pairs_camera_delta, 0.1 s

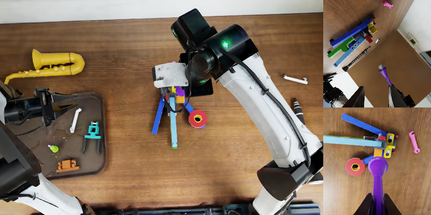R 67 -62 687, -15 15 98, -14 -98 13, 11. L -255 -20 768, 86 -20 48, -5 -95 -31, 25. Camera 890, 0 -36 -93

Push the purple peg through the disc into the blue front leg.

R: position x=+34 y=+10 z=+12 rotation rx=-4.3 ry=+1.8 rz=-2.3 grip=-11 | L: rotation rx=+0.1 ry=+0.0 rz=-0.1 grip=+1
